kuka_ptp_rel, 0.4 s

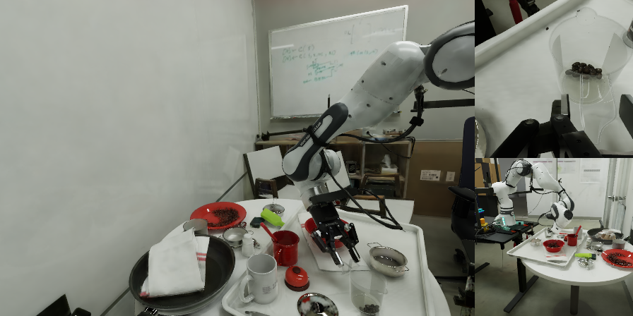R joints -6 49 -9 -95 27 94 15, 465 -17 82, -59 51 -63, 67 74 -2, 44. Camera 390 579 527, 56 -79 -24, -83 -56 -7

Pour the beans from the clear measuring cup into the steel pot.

PTP_REL {A1 -0.05, A2 0.05, A3 -0.01, A4 -0.06, A5 0.25, A6 0.17, A7 -0.04}
GRIP(44.1)
